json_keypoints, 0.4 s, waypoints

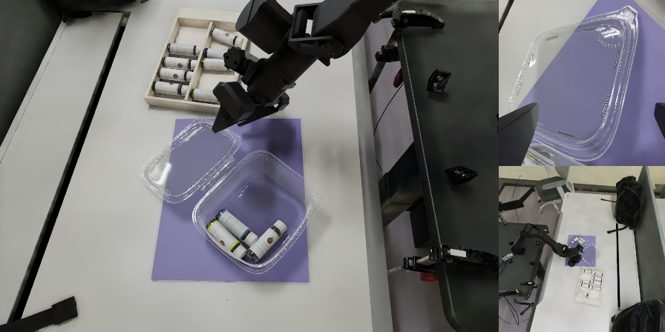R 506 7 68, 63 31 -71, -42 -62 -66, 80. Camera 437 349 577, 5 -45 -89, -100 -7 -2
{"arm": {"points": [429.9, -30.4, 153.0, 527.2, 38.6, 101.1, 484.9, -23.7, 35.4]}}

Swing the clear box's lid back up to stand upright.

{"arm": {"points": [449.0, -19.9, 139.0, 545.0, 50.8, 87.2, 503.9, -12.2, 21.4]}}
